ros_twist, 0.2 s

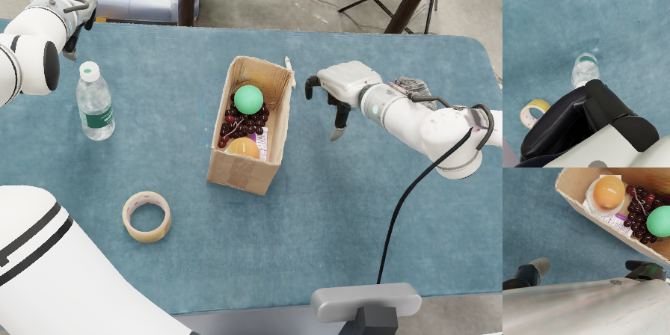R 447 -73 199, -14 19 -97, 94 33 -7, 92, tips -7 78 136, -19 155 148, -16 82 75, -38 83 72, -49 78 67. L 526 353 286, 0 0 -100, 95 -31 0, 59, tips 6 82 127, 31 133 149, 25 75 72, 42 70 77, 58 68 66. Camera 9 204 880, 43 -17 -89, -7 -99 15

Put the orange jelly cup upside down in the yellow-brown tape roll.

right_twist: {linear: {x: 0.009, y: 0.082, z: -0.012}, angular: {x: -0.02, y: 0.16, z: 0.01}}
right_gripper: {position: 0.088}
right_thumb: {thumb_x: 0.000, thumb_y: 0.000, thumb_z: 0.000}
right_index: {index_x: 0.000, index_y: 0.000, index_z: 0.000}
right_middle: {middle_x: 0.000, middle_y: 0.000, middle_z: 0.000}
right_ring: {ring_x: 0.000, ring_y: 0.000, ring_z: 0.000}
right_little: {little_x: 0.000, little_y: 0.000, little_z: 0.000}
left_twist: {linear: {x: 0.000, y: 0.000, z: 0.000}, angular: {x: 0.00, y: 0.00, z: 0.00}}
left_gripper: {position: 0.065}
left_thumb: {thumb_x: 0.000, thumb_y: 0.000, thumb_z: 0.000}
left_index: {index_x: 0.000, index_y: 0.000, index_z: 0.000}
left_middle: {middle_x: 0.000, middle_y: 0.000, middle_z: 0.000}
left_ring: {ring_x: 0.000, ring_y: 0.000, ring_z: 0.000}
left_little: {little_x: 0.000, little_y: 0.000, little_z: 0.000}
